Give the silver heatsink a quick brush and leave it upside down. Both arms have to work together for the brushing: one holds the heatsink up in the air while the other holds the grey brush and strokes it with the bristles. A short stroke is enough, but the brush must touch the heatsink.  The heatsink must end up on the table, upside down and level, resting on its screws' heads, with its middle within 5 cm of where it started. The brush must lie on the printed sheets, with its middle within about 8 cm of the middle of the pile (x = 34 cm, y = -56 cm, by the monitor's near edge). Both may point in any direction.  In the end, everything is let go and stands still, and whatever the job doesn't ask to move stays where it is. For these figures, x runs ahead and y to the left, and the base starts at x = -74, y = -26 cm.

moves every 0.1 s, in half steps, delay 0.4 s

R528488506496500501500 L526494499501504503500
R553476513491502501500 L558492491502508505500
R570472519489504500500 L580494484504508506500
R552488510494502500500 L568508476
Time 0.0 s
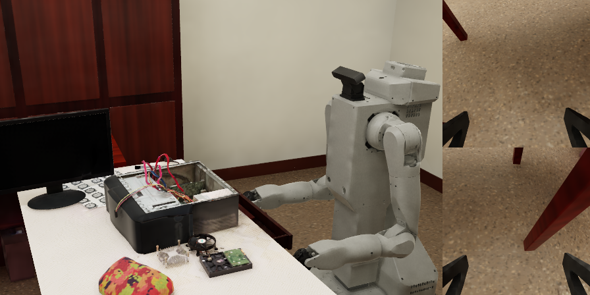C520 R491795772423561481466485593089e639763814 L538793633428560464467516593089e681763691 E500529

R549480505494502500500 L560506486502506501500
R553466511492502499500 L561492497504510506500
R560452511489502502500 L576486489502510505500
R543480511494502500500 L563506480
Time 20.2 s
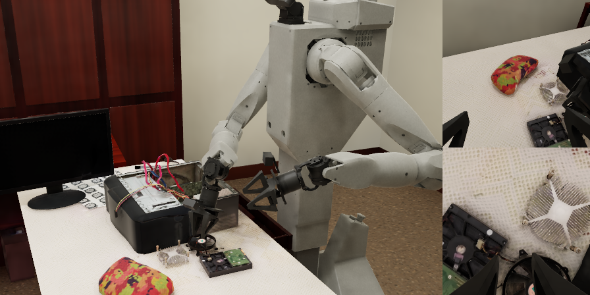C520 R480703591473589462419500558031e509660719 L516651559407536493492500600089e663651607 E500548

R486518491e467468492
R488510491
R479502493
R489508496
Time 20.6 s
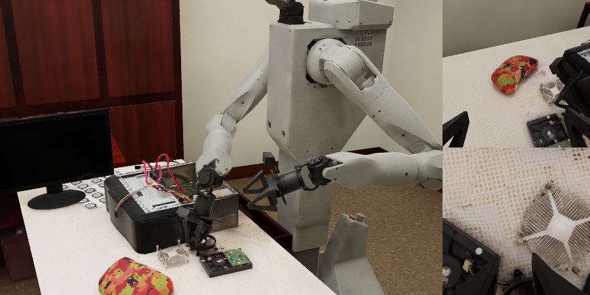C520 R475708588472588462419500558031e503654716 L516651559407536493492500600089e663651607 E500548

R498504495e478474496
R498506495e472470494
R487502495
R481500495
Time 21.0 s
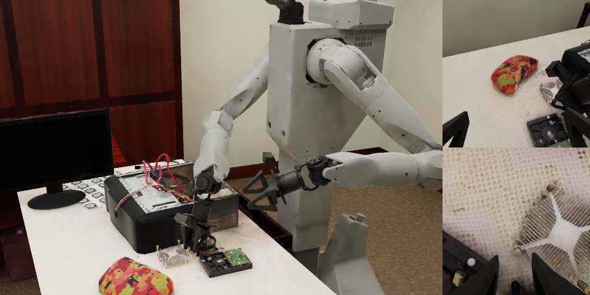C520 R474711587472588462419499558031e499650715 L516651559407536493492500600089e663651607 E500548

R491504497
R499500496e489484496
R502496494e488486498
R497492497
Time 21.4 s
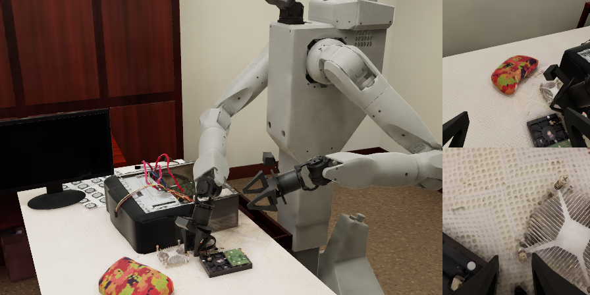C520 R473713587472588462419499558031e496648713 L516651559407536493492500600089e663651607 E500548

R496492499
hold
hold
R497498501499500497487
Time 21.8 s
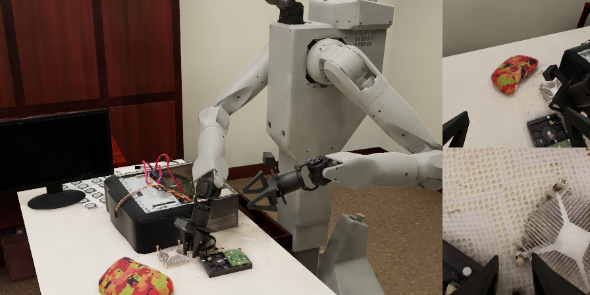C520 R474714586472588462418499558031e495646713 L516651559407536493492500600089e663651607 E500548

R495498502499500497487
R497498503500500500476
R497498503500500500483e491488501
R497498503500500500493e491490501
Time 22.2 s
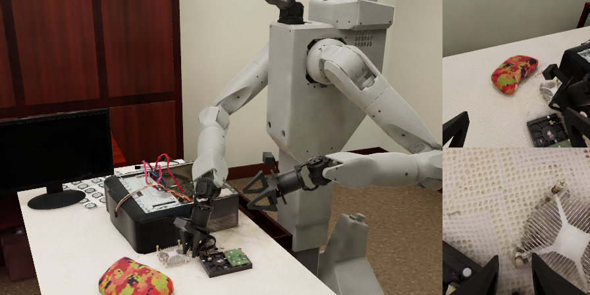C520 R474714586472588462418500558024e495646713 L516651559407536493492500600089e663651607 E500548

R495496502500500500493
R497498501500500500493
R497482497 L499498504506508502500
R494466494 L497498509513516505500
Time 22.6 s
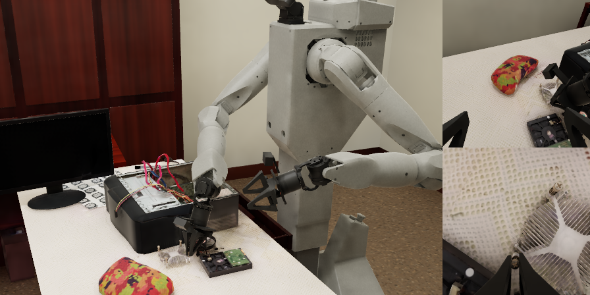C520 R473713585473588461418500558007e495646713 L516651559407536493492500600089e663651607 E500548

R495452490 L495498509515518505500
R489434483e473464492 L495494507512518507500
R488420485496502501493e467458499 L495494507511516506500e489500490
R488408487492502499493 L494494504509512505500e488502491
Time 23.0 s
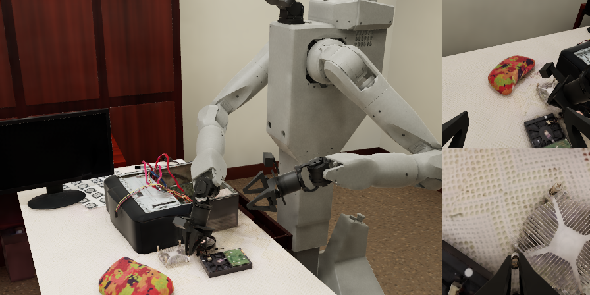C520 R474712586474589462418501557007e493644713 L515651560406534500498495600089e663651607 E500548

R488410491492502499493 L494492504509510505500
R490446498 L497492503506508502500
R496448501492502497494e466460513 L497494503506508502500
R501434504489502494493e458454521 L495492509507512505500
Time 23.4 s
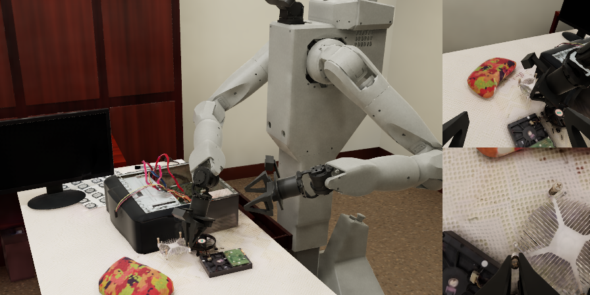C520 R473699583476588460419504558007e489639712 L515652562406531513509487599089e662650604 E500548

R488410504489502496493 L495494507509512505500
R479430499490504498494 L497494503506508502500
R492442510486506493494 L486490516507510505500
R505438521478508486494e467476552 L477484534512518507500
